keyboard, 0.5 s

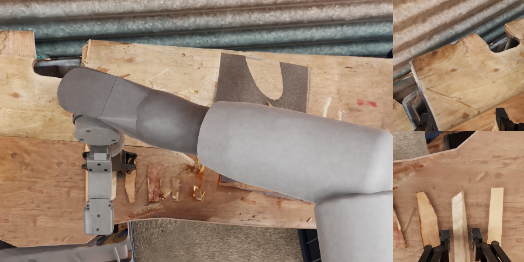R -71 830 266, 0 100 -1, -100 0 -4, 24. L -424 648 302, 33 57 76, 92 -1 -39, 72. Camera 845, 9 92 39, 100 -10 0

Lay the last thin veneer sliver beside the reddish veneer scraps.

R> d40 r28 w19 q5 j1
